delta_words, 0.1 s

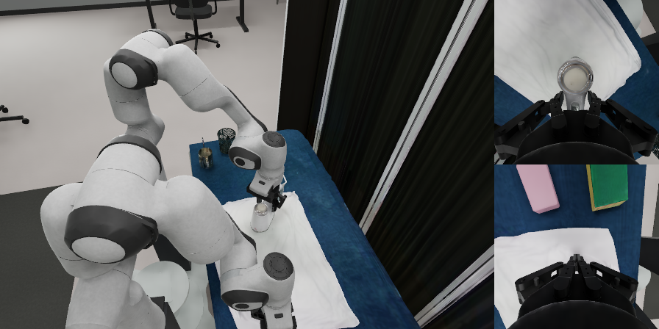R 73 958 311, 1 100 -2, -99 0 -12, 1. L 76 879 684, -1 100 3, -86 -3 51, 51. Camera 999, 0 70 72, 100 0 0

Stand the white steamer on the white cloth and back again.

R left 5 up 34 away 2 tipaway 0 open 40 L left 15 up 7 away 37 tipnear 2 cw 1 tipright 1 close 40
